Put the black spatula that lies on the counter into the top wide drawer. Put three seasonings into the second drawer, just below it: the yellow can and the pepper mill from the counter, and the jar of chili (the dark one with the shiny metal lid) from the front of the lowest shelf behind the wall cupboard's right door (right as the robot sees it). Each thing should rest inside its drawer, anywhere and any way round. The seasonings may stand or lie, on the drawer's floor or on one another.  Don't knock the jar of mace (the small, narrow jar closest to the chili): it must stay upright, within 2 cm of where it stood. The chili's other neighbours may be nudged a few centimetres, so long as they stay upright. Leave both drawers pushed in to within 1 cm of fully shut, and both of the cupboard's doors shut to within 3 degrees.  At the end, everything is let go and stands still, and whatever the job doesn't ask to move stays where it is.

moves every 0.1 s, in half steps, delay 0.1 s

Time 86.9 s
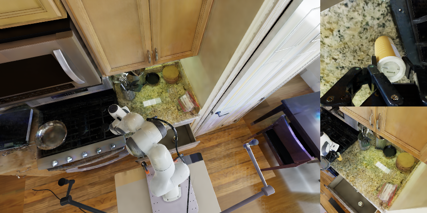C564 R424831372502599511401500514048e487694299

R506460488
R513436480
R518414471
R524394458
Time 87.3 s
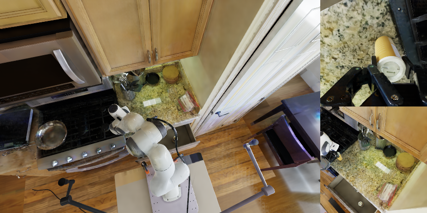C564 R424830373501599511401500514048e487693298

R526408455
R524430454
R521454459494500499490
R519470465493502501490
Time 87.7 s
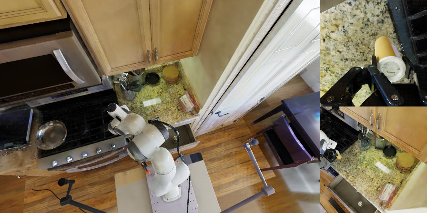C564 R425821371502599513401500514048e490689293

R514476473
R509478487
R506484497
R501490503
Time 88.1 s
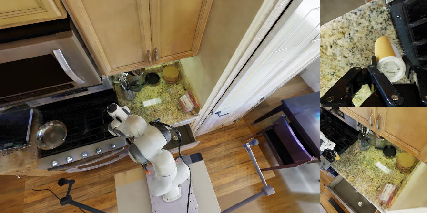C564 R427818367502599510401500516048e492686291

R498498504
R495504504
R496506503
R495506504
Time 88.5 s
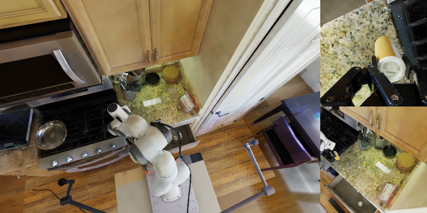C564 R427817367502599510401500515048e493685290

R495506504
R495504504
R495504504
R495504504
R495504504
R495502504
R495502504
R525500500
R555500495500504500490
